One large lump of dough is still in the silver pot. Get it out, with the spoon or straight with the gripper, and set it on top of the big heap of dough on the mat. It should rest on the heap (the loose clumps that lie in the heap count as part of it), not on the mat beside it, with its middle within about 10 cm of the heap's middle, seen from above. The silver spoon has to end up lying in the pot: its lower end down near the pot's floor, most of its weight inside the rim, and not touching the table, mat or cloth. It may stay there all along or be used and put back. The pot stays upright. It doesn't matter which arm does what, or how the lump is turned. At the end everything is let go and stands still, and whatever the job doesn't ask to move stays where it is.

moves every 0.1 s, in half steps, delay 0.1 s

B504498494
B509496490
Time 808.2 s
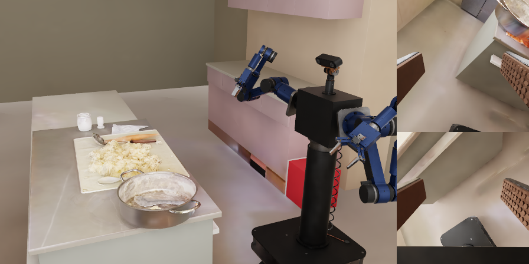C520 R551664850448583477520537591076 L631661604426561471440462571075 E500524

B513494487
B517493484
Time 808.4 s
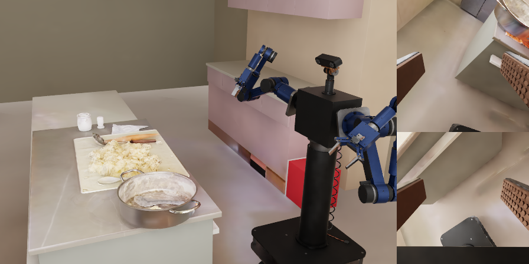C520 R551664851448583478521537590076 L628661605426561471441462571075 E500524

B518492483
B518492483
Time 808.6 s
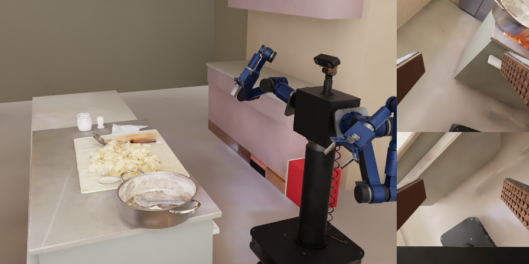C520 R550664853448583479522537590076 L623661605426561472442462572075 E500524

B518492483
B518492483
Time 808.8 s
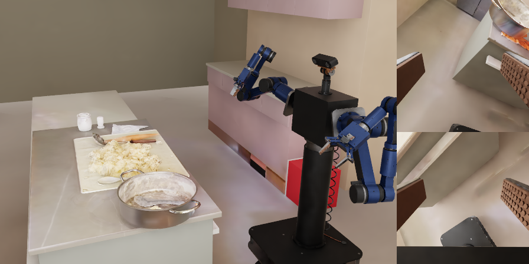C520 R549664855448583480524537590076 L618661606425561474444462573075 E500524

B518492483
B518492483
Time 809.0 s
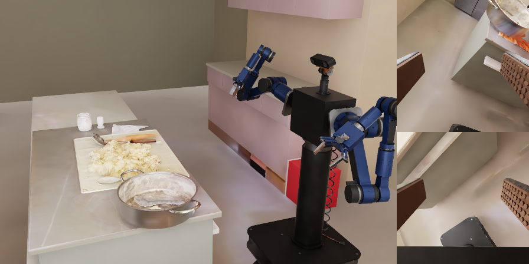C520 R548664856447583480525537589076 L613661607425561475445462574075 E500524

B518492483
B518492483
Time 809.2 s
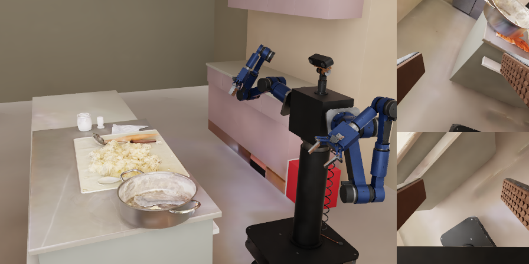C520 R547664858447583481527537589076 L608661607424561476446462575075 E500524

B518492483
B518492483
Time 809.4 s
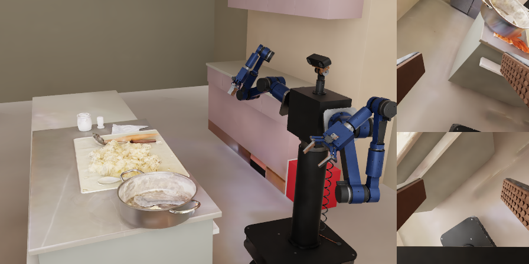C520 R546664860447583482528537588076 L603661608424561477447462576075 E500524

B518492483
B517492483
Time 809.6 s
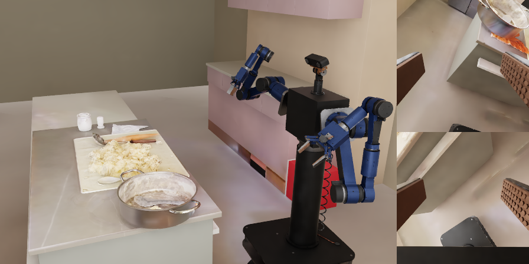C520 R546664862446583483530537588076 L598661609424561479448462577075 E500524

B517492483
B517492483
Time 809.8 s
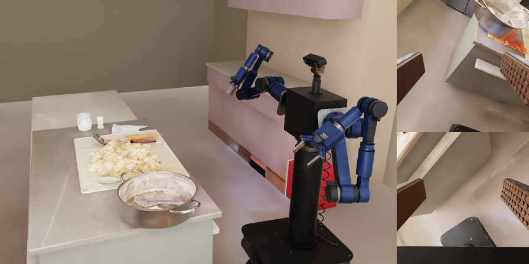C520 R545664864446583484531537587076 L593661610423561480450462578075 E500524

B518492483
B518492483
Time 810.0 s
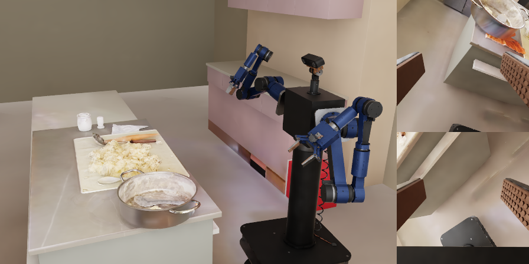C520 R544664866446583485532537587076 L588661612423561481451462579075 E500524

B518492483
B518492483
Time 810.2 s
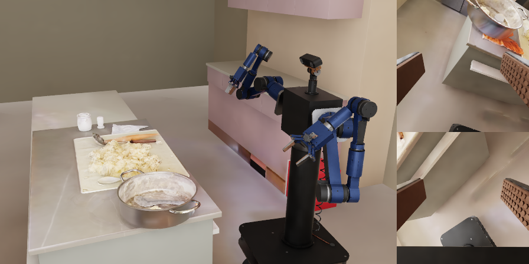C520 R543664868446583486534537586076 L583661613423561482452462579075 E500524

B518492483
B518492483
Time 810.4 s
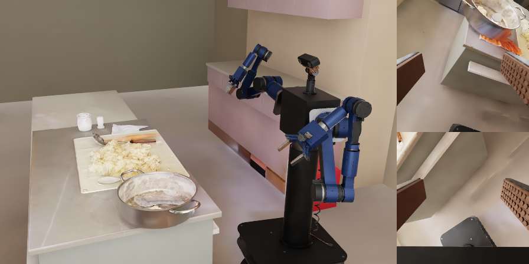C520 R543664870445583487535537586076 L578661614422561484454462580075 E500524

B518492483
B518493483
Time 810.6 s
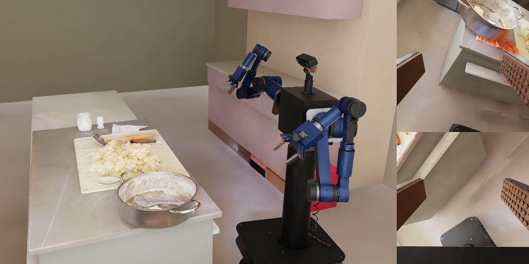C520 R542664871445583487537537585076 L573661615422561485455462581075 E500524

B518493483
B518493483
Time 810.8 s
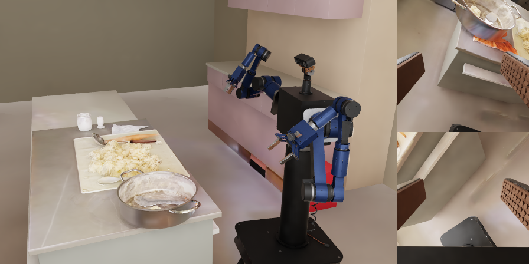C520 R541664873445583488538537585076 L569661617422561486456462582075 E500524

B518492483
B518492483
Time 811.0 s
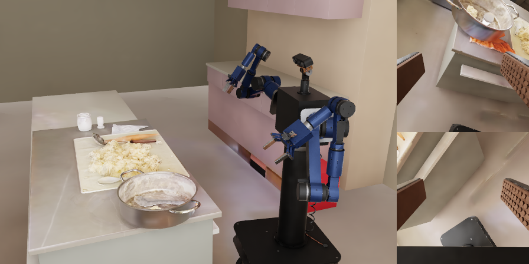C520 R541664875445583489539537584076 L564661618422561487458462582075 E500524

B518492483
B518492483
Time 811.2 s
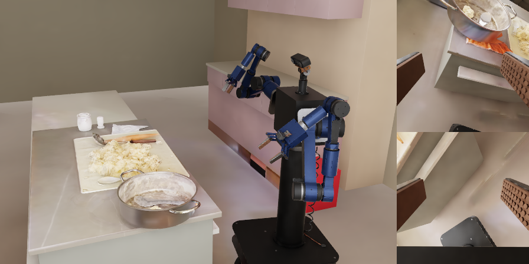C520 R540664877445583490541537583076 L559661620421561489459462583075 E500524

B518492483
B518492483
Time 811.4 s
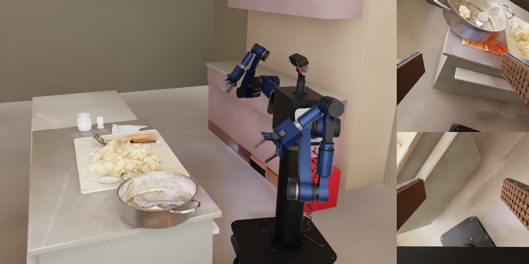C520 R540664879444583491542537583076 L554661622421561490460462584075 E500524

B518492483
B518492483
